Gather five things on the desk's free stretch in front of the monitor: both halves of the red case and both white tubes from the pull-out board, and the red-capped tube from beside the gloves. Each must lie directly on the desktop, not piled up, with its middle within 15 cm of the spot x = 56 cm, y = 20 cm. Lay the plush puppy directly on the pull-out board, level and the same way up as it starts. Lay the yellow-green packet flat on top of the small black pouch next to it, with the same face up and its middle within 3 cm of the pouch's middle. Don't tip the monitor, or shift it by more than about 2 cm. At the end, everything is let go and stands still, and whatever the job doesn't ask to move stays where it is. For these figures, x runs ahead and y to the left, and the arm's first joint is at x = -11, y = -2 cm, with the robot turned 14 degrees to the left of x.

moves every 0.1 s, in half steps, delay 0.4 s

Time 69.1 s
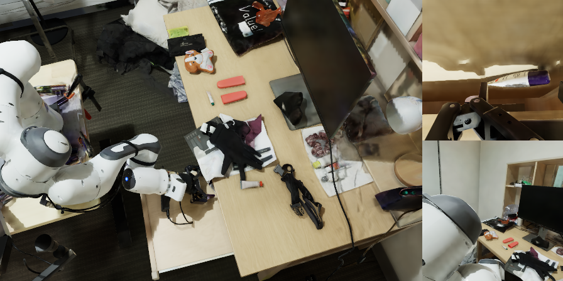C563 R496816359577562516481498598081e381704334

hold
hold
R497496500
R497496500
R496496501
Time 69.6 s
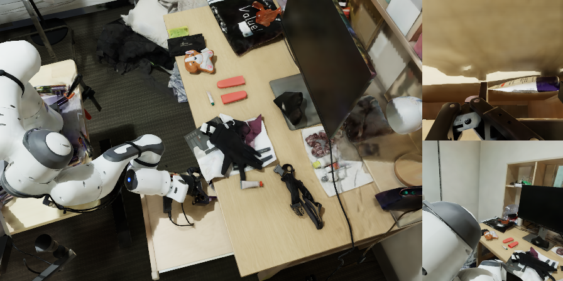C563 R498818357578561514482500598081e382707334

R496496501
R496498501
R495498504
R495498504
R495498504
R497498503
hold
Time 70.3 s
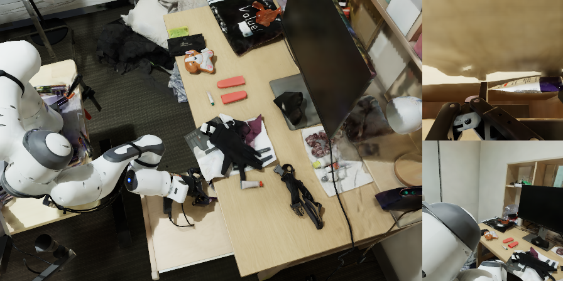C563 R498818357578561514482500598081e381707334

hold
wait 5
R500498500500500500460
R500498500501500502460
R500498500501500502460
R500500500501500502460
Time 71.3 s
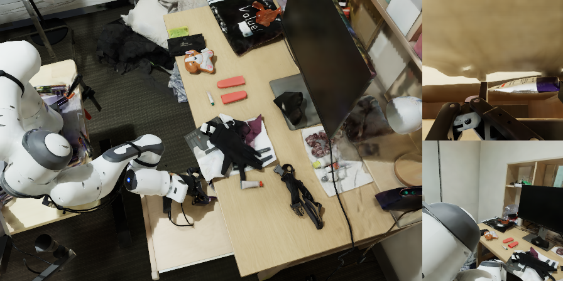C563 R498818357578561514482500598081e381707334

R500500500501500502460
R500502500501500502460
R500502500500502500462
R499502498502502499472
R500500500502502499481
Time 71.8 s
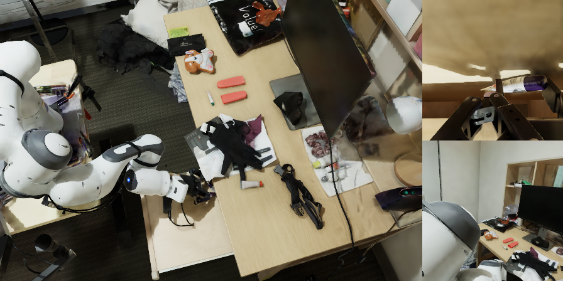C563 R498818357578561515482500598049e381707334

R500500500502502499486
R500500500500502500486
R502500499500502500486
hold
hold
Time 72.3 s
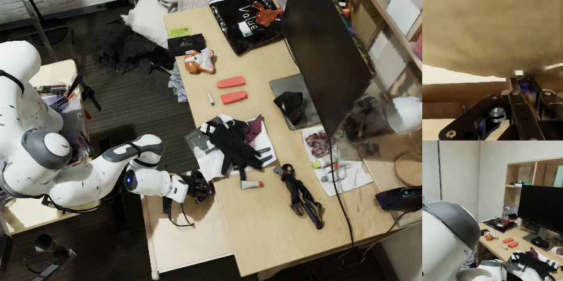C563 R498818357577562515482500598016e381706334

hold
hold
hold
hold
hold
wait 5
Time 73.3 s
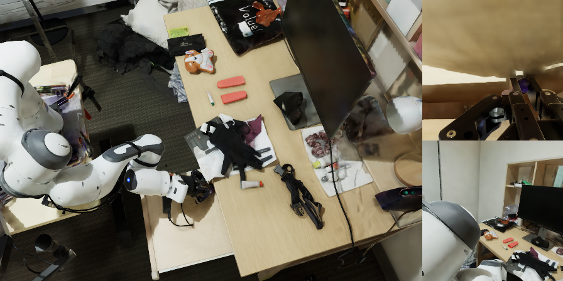C563 R498818357577562514483499598016e381706334

hold
R477492493500496500490
R454482491498492501490
R426480488500490503490
R405478487499488506490
R413480491501490507490
R408480497501490507490
R406480501500488510490
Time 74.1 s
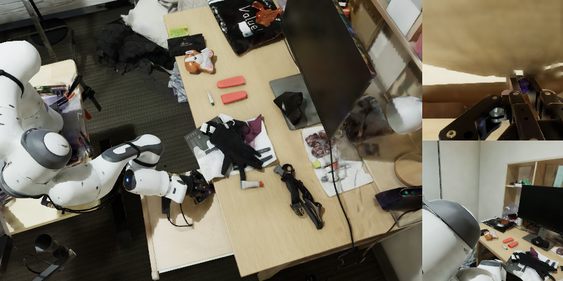C563 R496817356577562514482500598015e380705333

R424480507501488507490
R423454506499488508490e444426478
R423428506499488511490e443394484
R435386509497486515490
R449354510497488518490
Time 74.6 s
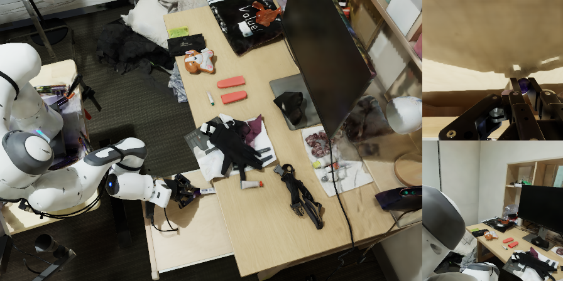C563 R481816352574566515480500598015e372697328

R461330516495488519490
R465322520495488522490
R467332545496486524490
R466342563496482524490
R472388584495478519490
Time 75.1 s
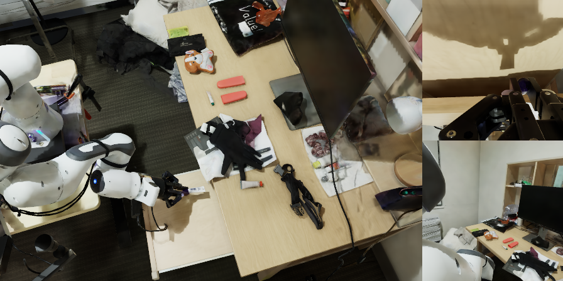C563 R472802349570570515479500598015e366679328

R477430596497476515490
R485462599498476510490
R492480576499482506490
R505490576500482503490
R512494582500480503490
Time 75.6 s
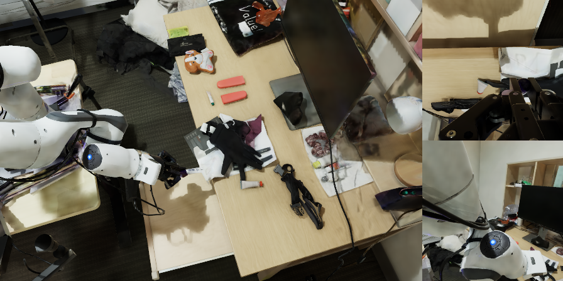C563 R472775356563576518473499596015e362649339

R520492595498476501490
R519492577498480501490
R520490579497480500490
R520490582497478500490
R521490591497476500490
